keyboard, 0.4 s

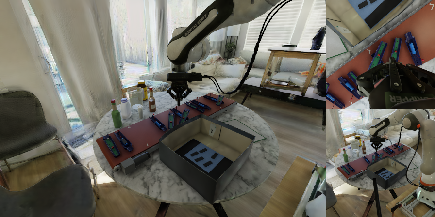R 72 337 696, -1 100 -2, -100 -2 -2, 0. Camera 510, -1 46 89, 100 3 0

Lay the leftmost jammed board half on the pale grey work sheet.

> a16 f33 w13 i1 e2 l1 z52
